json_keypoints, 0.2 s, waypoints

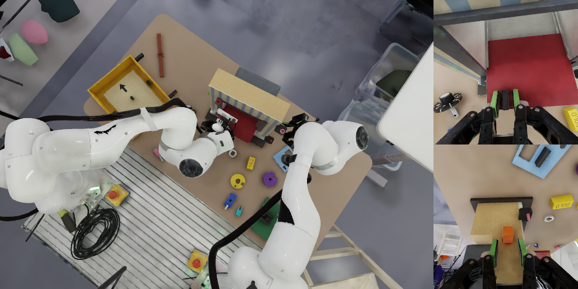R 684 -192 160, -8 52 -85, -99 -16 0, 32. L 560 10 155, 62 8 -78, 14 -99 1, 21. Camera 361 -111 1267, 11 8 -99, 59 -81 0
{"right": {"points": [694.2, -254.0, 262.4, 710.0, -188.0, 160.1, 658.3, -196.3, 160.1]}, "left": {"points": [486.2, -0.5, 249.1, 563.0, -10.8, 155.1, 557.0, 30.1, 154.9]}}

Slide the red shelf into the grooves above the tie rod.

{"right": {"points": [694.1, -253.8, 262.5, 709.8, -187.8, 160.2, 658.2, -196.2, 160.2]}, "left": {"points": [471.5, -1.3, 242.4, 557.6, -9.3, 156.6, 551.6, 31.3, 156.7]}}
